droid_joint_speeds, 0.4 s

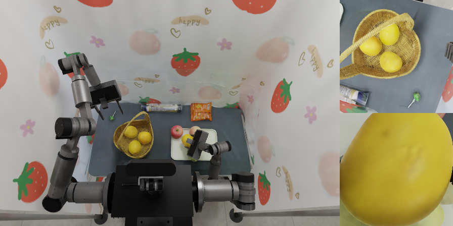R joints 114 -95 -93 -128 12 123 -57, 327 -192 95, 44 26 -86, 86 -39 33, 74. L joints 138 -112 -41 -51 -52 -120 1, 365 218 392, -32 -19 -93, -27 96 -10, 92. Camera -94 -43 1296, 46 -3 -89, -2 -100 2

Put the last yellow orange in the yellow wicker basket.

[0.34, -0.39, -0.06, 0.22, 0.00, 0.20, 0.06, 0.63, 0.00, 0.00, 0.00, 0.00, 0.00, 0.00, 0.00, 0.00]
